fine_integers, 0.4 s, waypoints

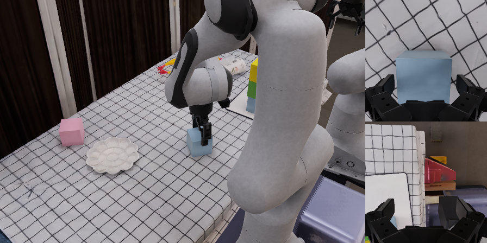R 170 -546 307, 0 0 -100, -100 -2 0, 85. L 371 27 67, -1 -1 -100, -84 55 0, 85. Camera -173 759 840, 51 -60 -62, -76 -65 0
16964,-54573,30736,-22435,21944,29,8496,37112,2658,6706,14895,-27549,76,8493

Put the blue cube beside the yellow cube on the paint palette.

16966,-54574,30737,-22445,21939,33,8499,37300,2671,4611,14935,-27580,93,4500
